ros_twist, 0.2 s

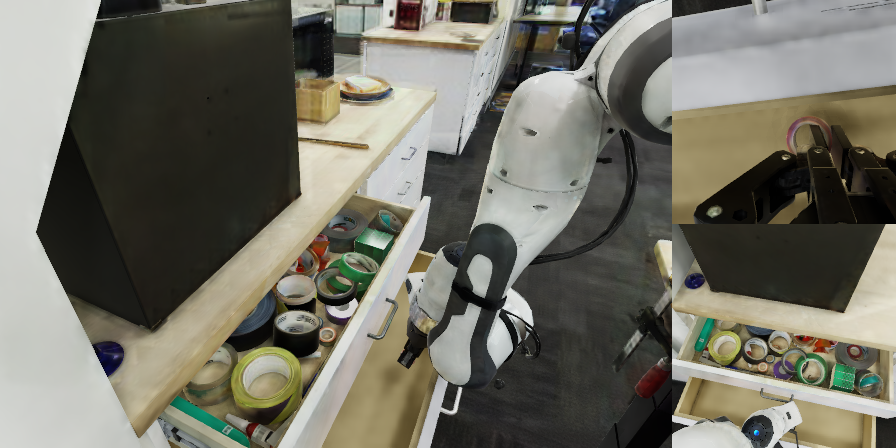R 524 -53 -247, 19 -9 -98, 18 98 -5, 11. Camera 446 483 467, 35 -75 -57, -91 -42 0

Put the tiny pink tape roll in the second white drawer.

twist: {linear: {x: 0.006, y: -0.004, z: -0.047}, angular: {x: 0.00, y: 0.00, z: 0.00}}
gripper: {position: 0.000}
